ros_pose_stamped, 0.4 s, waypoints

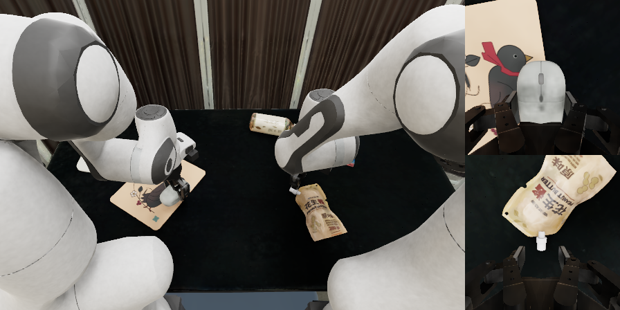R 398 -165 84, 0 0 -100, -86 51 0, 46. L 355 221 64, 1 0 -100, -63 -77 0, 57. Camera -123 20 825, 64 3 -77, 4 -100 0
right_pose: {position: {x: 0.3980, y: -0.1648, z: 0.0835}, orientation: {x: 0.497, y: -0.867, z: -0.001, w: 0.001}}
right_gripper: {position: 0.0462}
left_pose: {position: {x: 0.3545, y: 0.2213, z: 0.0640}, orientation: {x: 0.941, y: -0.337, z: 0.003, w: 0.001}}
left_gripper: {position: 0.0573}

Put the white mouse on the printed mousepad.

right_pose: {position: {x: 0.4025, y: -0.1602, z: 0.0735}, orientation: {x: 0.492, y: -0.871, z: 0.000, w: 0.001}}
right_gripper: {position: 0.0448}
left_pose: {position: {x: 0.4006, y: 0.2824, z: 0.0609}, orientation: {x: 0.958, y: -0.288, z: 0.002, w: 0.000}}
left_gripper: {position: 0.0176}
